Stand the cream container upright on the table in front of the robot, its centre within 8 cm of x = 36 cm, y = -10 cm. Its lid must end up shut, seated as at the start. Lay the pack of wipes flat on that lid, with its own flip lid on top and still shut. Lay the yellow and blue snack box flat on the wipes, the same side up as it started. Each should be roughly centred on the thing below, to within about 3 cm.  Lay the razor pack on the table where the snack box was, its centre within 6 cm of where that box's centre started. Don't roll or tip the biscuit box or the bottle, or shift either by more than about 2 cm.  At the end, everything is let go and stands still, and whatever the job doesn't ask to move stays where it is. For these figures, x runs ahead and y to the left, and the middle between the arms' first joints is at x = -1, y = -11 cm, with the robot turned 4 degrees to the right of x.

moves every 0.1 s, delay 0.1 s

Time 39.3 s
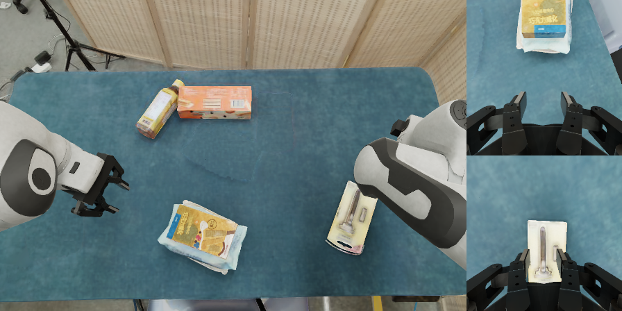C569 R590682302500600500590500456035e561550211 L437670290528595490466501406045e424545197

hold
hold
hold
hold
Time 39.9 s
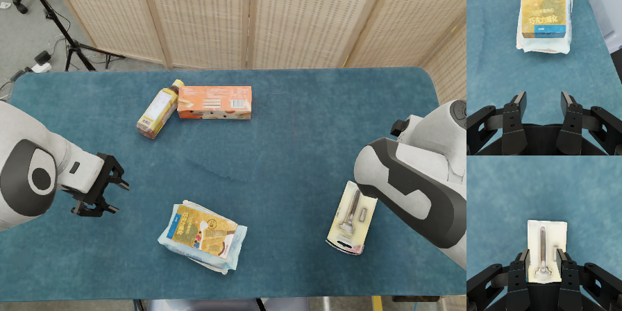C569 R590682302500600500590500456035e561550211 L437670290528595490466501406045e424545197

done
